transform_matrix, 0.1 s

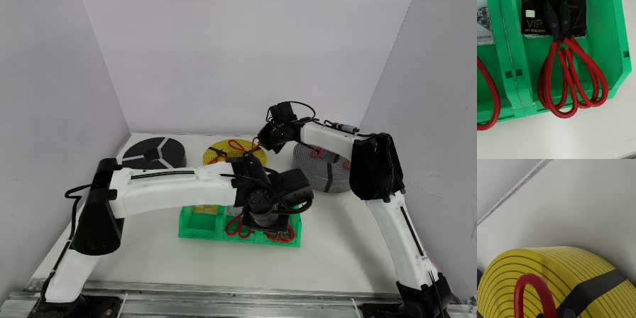R 562 -72 123, 61 41 -68, -25 -71 -66, 8. L 173 -71 151, 34 -21 -91, -24 -96 13, 17. Camera -170 7 662, 76 1 -65, 2 -100 1
right matrix: 0.752 -0.253 0.609 0.562 -0.573 -0.708 0.414 -0.072 0.326 -0.660 -0.677 0.123; gripper: 0.008
left matrix: 0.909 -0.237 0.344 0.173 -0.170 -0.962 -0.213 -0.071 0.381 0.135 -0.914 0.151; gripper: 0.017

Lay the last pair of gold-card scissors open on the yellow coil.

right matrix: 0.747 -0.271 0.607 0.564 -0.577 -0.718 0.389 -0.074 0.331 -0.641 -0.693 0.100; gripper: 0.000
left matrix: 0.925 -0.149 0.350 0.168 -0.115 -0.987 -0.116 -0.071 0.362 0.067 -0.930 0.141; gripper: 0.016
